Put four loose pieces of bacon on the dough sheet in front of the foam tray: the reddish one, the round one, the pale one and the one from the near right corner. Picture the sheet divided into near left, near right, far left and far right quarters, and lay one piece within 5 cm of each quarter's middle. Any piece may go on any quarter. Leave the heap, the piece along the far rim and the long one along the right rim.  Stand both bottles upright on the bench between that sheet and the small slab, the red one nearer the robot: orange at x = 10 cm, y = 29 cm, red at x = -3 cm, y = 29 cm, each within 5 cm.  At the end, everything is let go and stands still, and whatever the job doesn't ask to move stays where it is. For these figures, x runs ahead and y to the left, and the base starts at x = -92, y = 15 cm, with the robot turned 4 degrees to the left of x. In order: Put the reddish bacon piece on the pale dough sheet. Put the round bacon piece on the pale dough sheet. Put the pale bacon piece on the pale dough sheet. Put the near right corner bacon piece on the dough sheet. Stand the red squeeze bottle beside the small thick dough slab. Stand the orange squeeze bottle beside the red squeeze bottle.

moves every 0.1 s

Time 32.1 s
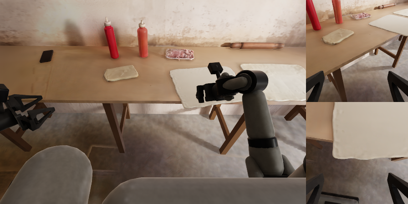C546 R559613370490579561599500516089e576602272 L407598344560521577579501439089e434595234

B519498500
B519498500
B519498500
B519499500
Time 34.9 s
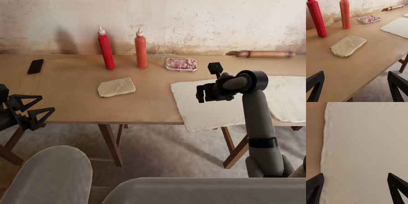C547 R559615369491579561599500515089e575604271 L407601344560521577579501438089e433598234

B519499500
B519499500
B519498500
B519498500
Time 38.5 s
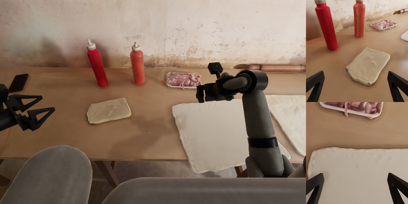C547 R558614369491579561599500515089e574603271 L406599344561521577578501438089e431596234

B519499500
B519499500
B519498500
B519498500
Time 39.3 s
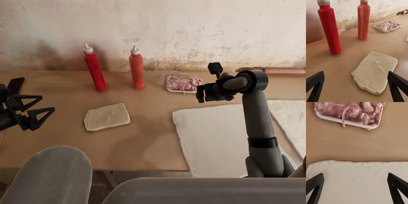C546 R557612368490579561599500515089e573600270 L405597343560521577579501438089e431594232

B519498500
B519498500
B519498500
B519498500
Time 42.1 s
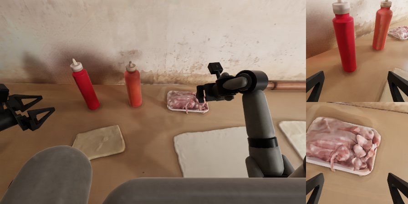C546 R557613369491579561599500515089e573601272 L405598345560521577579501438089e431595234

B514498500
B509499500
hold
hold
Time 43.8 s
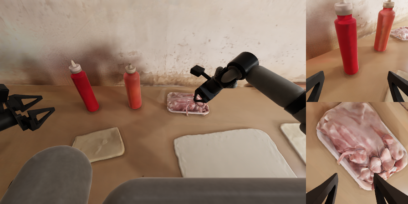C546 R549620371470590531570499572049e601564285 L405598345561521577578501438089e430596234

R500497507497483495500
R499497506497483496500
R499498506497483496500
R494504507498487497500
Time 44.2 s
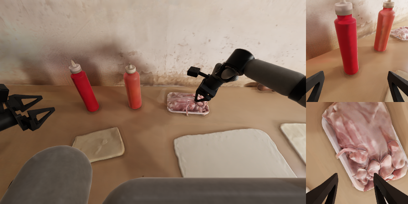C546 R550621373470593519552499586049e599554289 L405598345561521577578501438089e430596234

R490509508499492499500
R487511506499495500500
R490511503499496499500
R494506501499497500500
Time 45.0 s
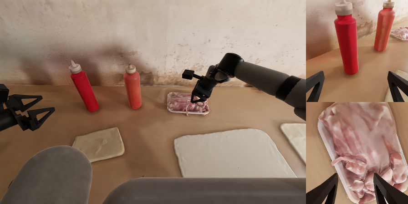C546 R547627376469594516546500589049e595555293 L405598345561521577578501438089e430596234

R498508500
R498508499
R498504499
hold
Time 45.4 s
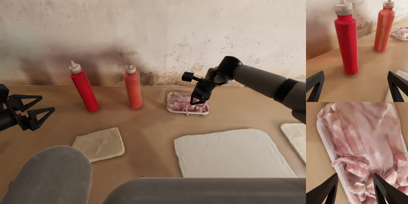C546 R546629375469594515546501589049e594556293 L405598345561521577578501438089e430596234

hold
hold
hold
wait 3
R500506501
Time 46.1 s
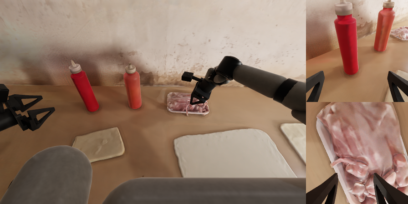C546 R546629376469594516545500589049e594557293 L405598345561521577578501438089e430596234

R499511501
R499513500
R499510500
R499507500500501500500
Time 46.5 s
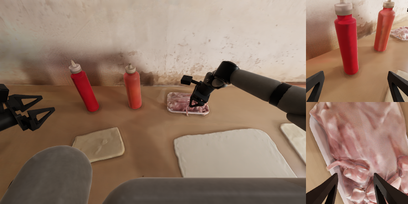C546 R546634376469594516545500589049e593559293 L405598345561521577578501438089e430596234

R499506500
R499507500
R500506501
R500504501
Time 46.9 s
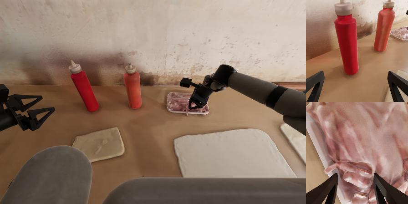C546 R546638376470594515546500589049e592561293 L405598345561521577578501438089e430596234

hold
R500499502
R500498502
R501498501
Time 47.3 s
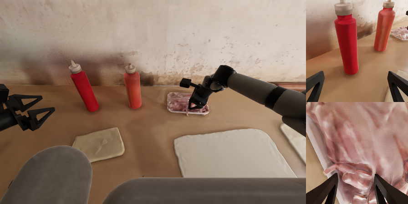C546 R546638376470594516546500589049e591561293 L405598345561521577578501438089e430596234

R501497501
R501497501
R500498501
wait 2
R500499500500500500495
R500499500500500500495
R500499500500500500492
R500499500500500500492
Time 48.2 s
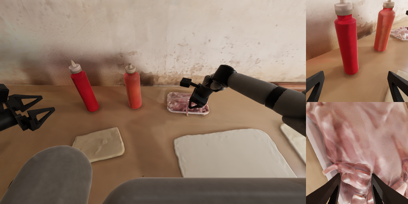C546 R546638376470594516546500589040e591561293 L405599345561521577578501438089e430596234

R500499499500500500492
R500499500500500500492
R501500500500500500492
R500499500500500500492
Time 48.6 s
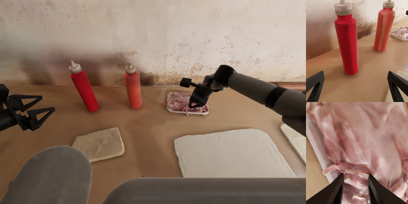C546 R546638376469594516546500589033e591561293 L405599345561521577578501438089e430596234

R500499499500500500495
R500499499500500500495
R500481500500501500506
R500463500
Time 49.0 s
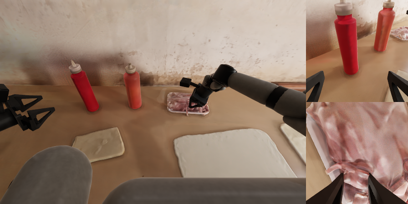C546 R545635375469594515546500589033e593560292 L405598345561521577578501438089e430596234

R502461483500500500500
R505465469501499500500
R508485461500495499500
R511501460498492498500
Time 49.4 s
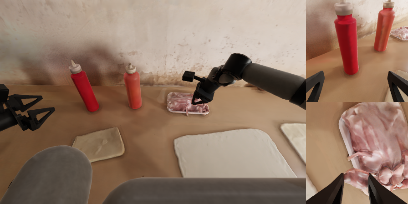C546 R545622365469594516541498591033e602553287 L405598345561521577578501438089e430596234

R508507467498493499500
R504503468499494500500
R502501465499494500500
R503503460499494500500
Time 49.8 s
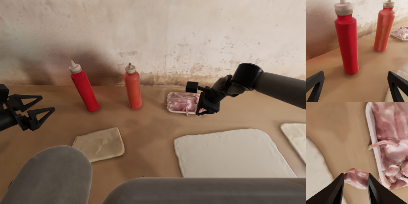C546 R546624352468594512532498595033e608550279 L405598345561521577578501438089e430596234

R504503473499497500500
R505503473499497500500
R504502468500495500500
R503503459498494500500
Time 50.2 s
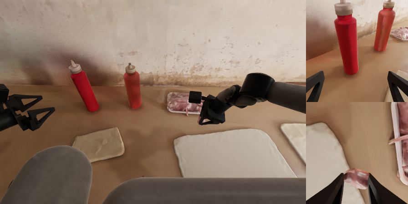C546 R547625340467594510525498597033e613546273 L405598344561521577578501438089e430596234

R504503473498497500500
R504501475499497500500
R502501468500495500500
R502502459499494500500
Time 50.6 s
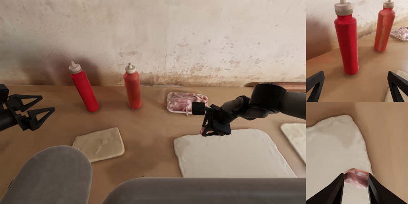C546 R547625328466594507519500598033e616541267 L405599344561521577578501438089e430596234

R504502474499497499500e502479490
R505501476500497499500e501477491
R505497474502495499500
R504496468502494500500
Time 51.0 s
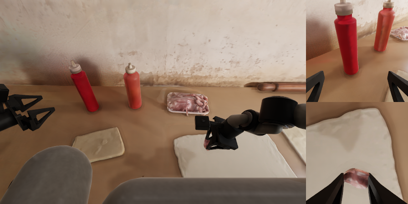C546 R548627315466594504512500599033e617534262 L405598344561521577578501438089e430596234

R504500476500497500500
R505500477500497499500
R503500469500495499500e498480487
R502501460499494500500e497477484
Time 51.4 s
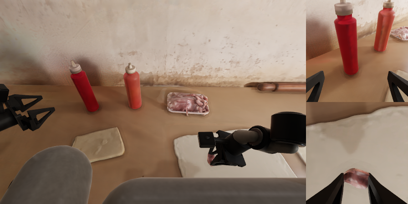C546 R548629301465594499505503600033e617529256 L405598344561521577578501438089e430596234

R505497482501497499500
R506496487503497499500
R502499471501495500500
R502500461499495500500
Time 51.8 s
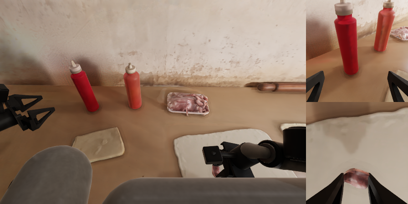C546 R549628292466594500499500600033e617524251 L405598344561521577578501438089e430596234

R504499477
R502502478500496500500
R502506473501494500500e495489493
R501507469499495501500e494490494
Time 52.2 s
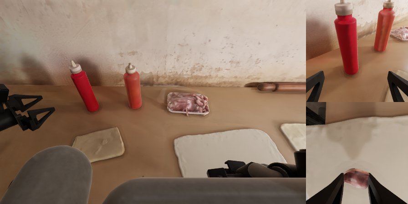C546 R550631278465594495492503600033e616521247 L405598345561521577578501438089e430596234

R504510493502497499500
R500512505504499500500
R499515496
R500514495
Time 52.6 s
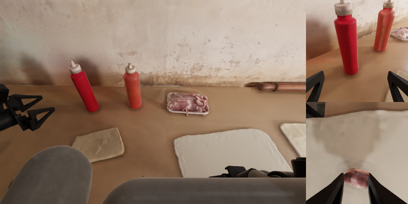C546 R551636278466594498491499600033e615523249 L405598344561521577578501438089e430596234

R499510496
R499508496
R501507498
R501507498e497502511
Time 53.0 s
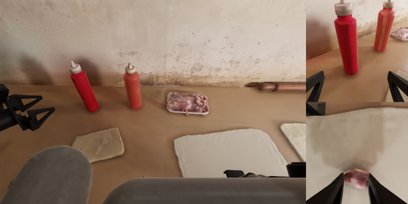C546 R551640276466594497491500600033e616525251 L405598344561521577578501438089e430596234

R500507498e497502511
R499505501
R498501504
R499500504
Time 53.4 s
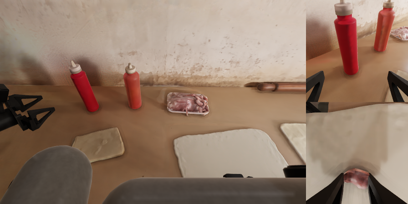C546 R551642275466594496490501600033e615526254 L405598344561521577578501438089e430596234

R499499505
R500499505
R500499505
R499499505
R499499505
R500499505
R500499505
R500499505
R500499505
R499499505
R499499505
R500499505501500500514
R500499505501500500512
R500499505501500500509
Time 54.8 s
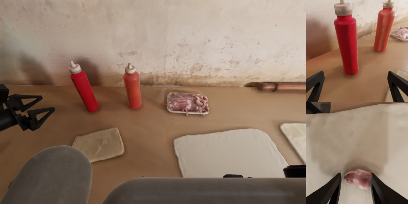C546 R551642274466594495491502600041e615525253 L405599344561521577578501438089e430596234

R499499507
R500500507
R500499507
R500479507
R499459507
R500457522502499500500
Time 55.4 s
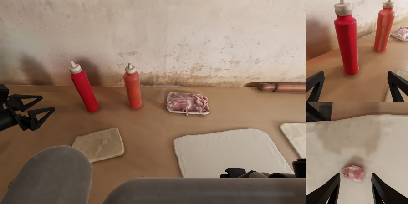C546 R550632277465594496490501599043e615520249 L405599344561521577578501438089e430596234

R504469534501500499500
R506482542504495495500
R503492537506490492500
R499498520503493495500
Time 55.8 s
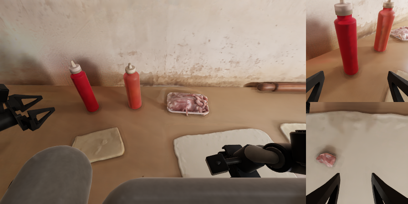C546 R551626291471596498482496598043e614517250 L405598344561521577578501438089e430596234

R501499522502495496500
R504498530502495495500e494498522
R503497540504494495500e492498526
R499496525503496497500
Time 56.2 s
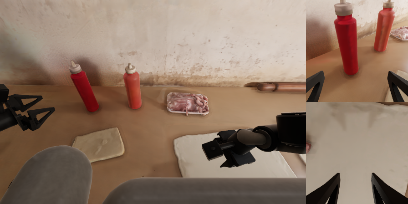C546 R553625304478597502475493596043e612518258 L405598344561521577578501438089e430596234

R498497522502496498500
R501498527501495496500
R501497537503494495500
R498498522501495498500
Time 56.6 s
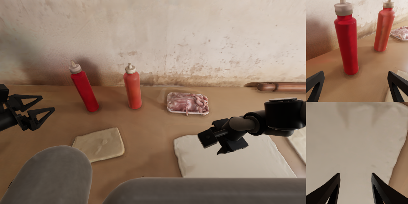C546 R553625314482598502468492595043e610519265 L405598344561521577578501438089e430596234

R499498522501495498500
R502498530502494496500
R501496539504493495500
R498498522502495497500
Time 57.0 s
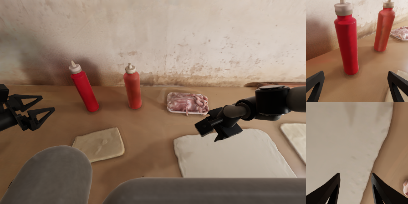C546 R554625326487599504461491592043e608521271 L405598344561521577578501438089e430596234

R498498522502496497500
R500497530502495496500
R501496539504493496500
R499498523502495497500
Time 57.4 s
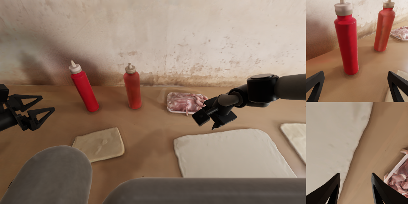C546 R554624338491599508454489588043e605523277 L405598344561521577578501438089e430596234

R499499521501496497500
R500498530502495496500
R501496539504494495500
R499498522502495497500
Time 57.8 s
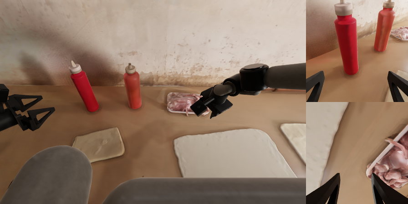C546 R555622351496599512448488585043e602525283 L405598344561521577578501438089e430596234

R498500520501495497500
R500499528502494496500
R500497538503494496500
R498498522501496498500
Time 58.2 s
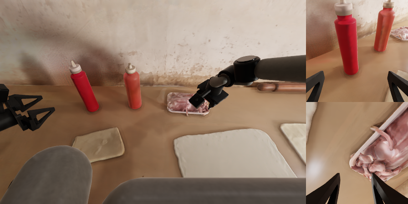C546 R556621363500599515442488580043e598527288 L405598344561521577578501438089e430596234

R498500521502494496500
R499500527504490493500
R499499523503493495500e491509511
R497503519501497498500e492512510
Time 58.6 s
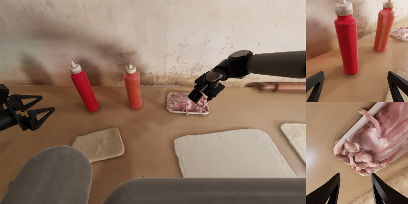C546 R556621372505598520434488574043e594530292 L405598345561521577578501438089e430596234

R499510517500498499500
R501512516
R498508513
R497505512500499499500
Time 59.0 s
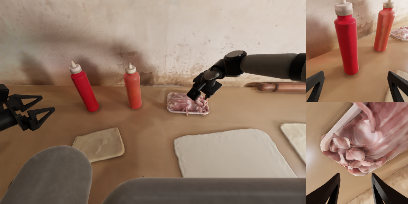C546 R557624379505598520433488573043e590535296 L405598345561521577578501438089e430596234

R497503506
R498505500
R499506499
R500507500
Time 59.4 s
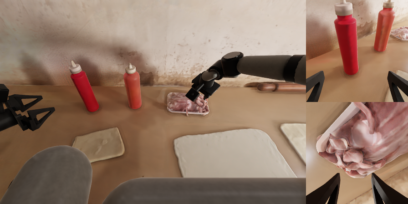C546 R557627379506598520432490573043e589537297 L405598345561521577578501438089e430596234

R500508500
R499507500
R498506501
R498503501
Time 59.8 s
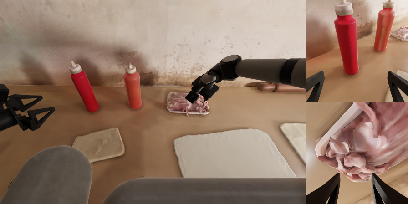C546 R557630379507598519432490573043e588538297 L405598345561521577578501438089e430596234

hold
R499499501
R499498501
R499498501
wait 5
R500506500
R499512501
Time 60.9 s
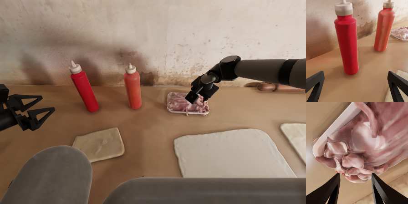C546 R557631380506598520432489573043e588539298 L405598345561521577578501438089e430596234

R499514499
R498513498
R499509499
R499508500
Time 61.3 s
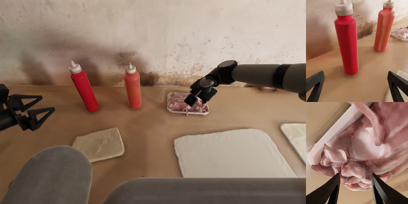C546 R556635380506598520432490573043e586542299 L405598345561521577578501438089e430596234

R499508500
R499508499
R499507499
R500504499
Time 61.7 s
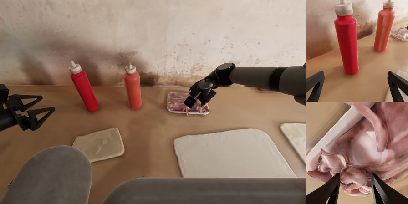C546 R556638380506598520432490573043e585544299 L405598345561521577578501438089e430596234

hold
hold
hold
R500500499500500500495
R500500499500500500495
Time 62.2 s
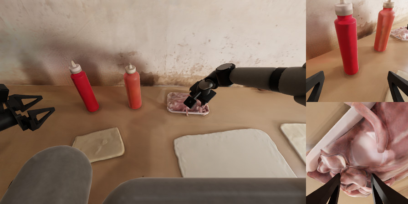C546 R556638380506598520432489573040e585544299 L405599345561521577578501438089e430596234

R500500499500500500492
R501500500500500500492
R501500500500500500492
R500500499500500500492
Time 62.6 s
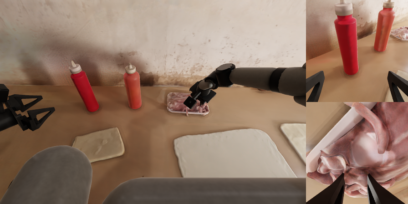C546 R556638380506598520432489573028e585544299 L405599345561521577578501438089e430596234

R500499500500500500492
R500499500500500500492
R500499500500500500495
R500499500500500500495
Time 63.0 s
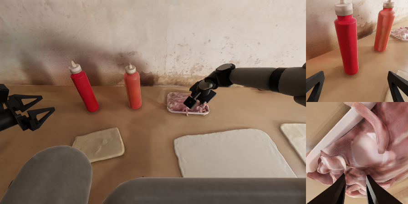C546 R556638380506598520432489573027e586543299 L405599345561521577578501438089e430596234

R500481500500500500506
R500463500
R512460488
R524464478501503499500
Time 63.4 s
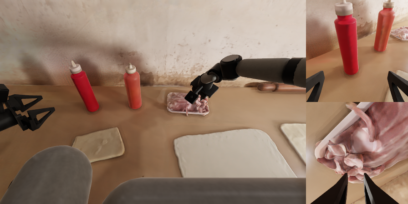C546 R556627377505598521431488571022e590537296 L405599344561521577578501438089e430596234

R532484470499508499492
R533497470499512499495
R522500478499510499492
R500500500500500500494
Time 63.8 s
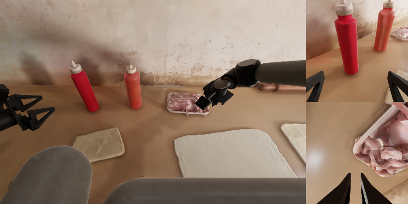C546 R566626366508598518439491579013e598531288 L405599344561521577578501438089e430596234

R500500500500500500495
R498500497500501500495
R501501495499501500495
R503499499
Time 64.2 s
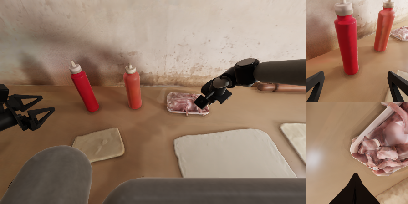C546 R564626367508598519438490578000e598531289 L405599344561521577578501438089e430596234

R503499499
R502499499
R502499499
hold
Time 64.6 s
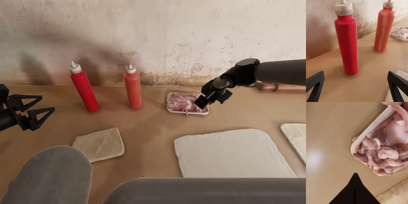C546 R565626367508598518439490579000e598531289 L405599344561521577578501438089e430596234

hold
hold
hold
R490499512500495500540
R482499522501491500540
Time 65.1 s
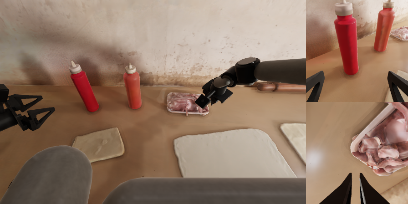C546 R565625370508598519437490577020e597531290 L405599345561521577578501438089e430596234

R481497520501492500534
R480500513500492500514
R484502513500493500500
R488500514500494500500
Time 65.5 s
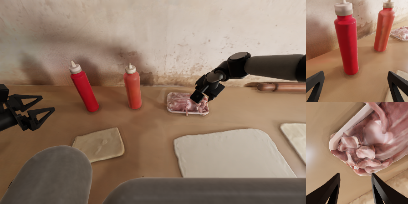C546 R559625376505598520430489571044e592534294 L405599345561521577578501438089e430596234

R487500510500495500500
R489500508500496500500
R493504504500497500500
R497507501
